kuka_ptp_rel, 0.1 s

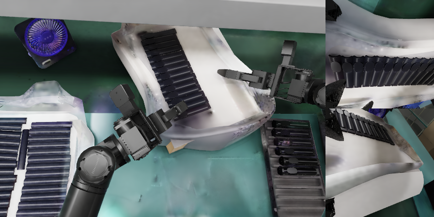R joints -23 -26 13 -85 -59 57 13, 551 -118 106, 49 67 -55, 30 -73 -62, 92. L joints 9 24 -8 -120 104 38 50, 395 70 113, 52 -50 -69, 27 -67 69, 92. Camera 143 203 822, 35 -14 -93, -4 -99 13

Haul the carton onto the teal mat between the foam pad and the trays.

R: PTP_REL {A1 0.35, A2 -0.19, A3 -0.03, A4 -0.56, A5 -0.12, A6 0.07, A7 0.00}
L: PTP_REL {A1 0.39, A2 -0.02, A3 0.04, A4 -0.37, A5 0.05, A6 -0.07, A7 0.16}
